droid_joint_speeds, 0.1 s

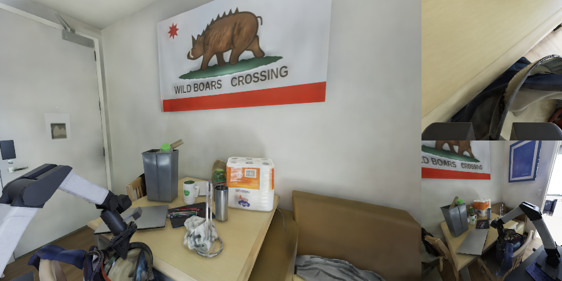R joints 16 121 78 -37 32 47, 386 46 26, 28 -47 -84, -59 -77 24, 8. Camera 70 -605 572, 82 56 -12, 56 -83 -1

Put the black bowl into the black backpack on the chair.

[0.00, 0.00, -0.07, 0.11, 0.01, 0.00, 1.00]
